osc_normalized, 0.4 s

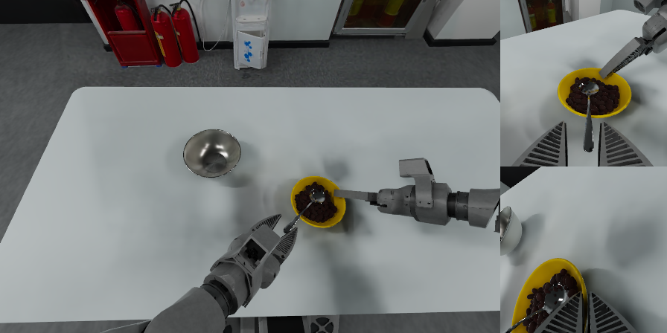R 545 -174 38, 39 63 -67, 20 -77 -61, 5. L 443 1 93, 58 -57 -58, -69 -72 1, 39. Camera 303 98 642, 48 -3 -88, -3 -100 2

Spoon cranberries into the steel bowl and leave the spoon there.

[0.000, 0.000, 0.000, 0.000, 0.000, 0.000, 1.00, -0.021, -0.020, -0.009, 0.005, -0.012, -0.011, 0.34]
